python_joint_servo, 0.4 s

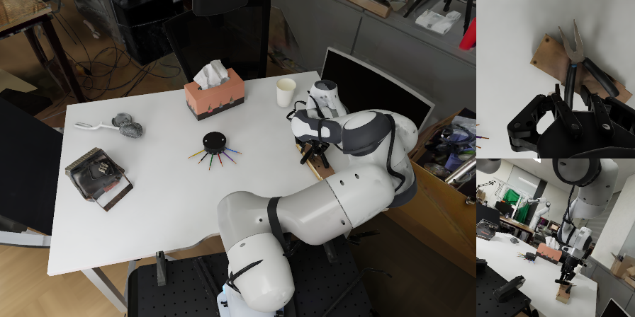R joints -76 66 53 -102 -67 128 -131, 550 -282 49, -1 1 -100, -64 -76 0, 44. Camera -303 51 1146, 61 -4 -79, -7 -100 0
arm.servo_j([-1.321, 1.158, 0.924, -1.782, -1.167, 2.235, -2.278])
arm.gripper.move(0.044)

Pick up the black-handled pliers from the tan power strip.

arm.servo_j([-1.309, 1.165, 0.915, -1.767, -1.176, 2.246, -2.272])
arm.gripper.move(0.045)
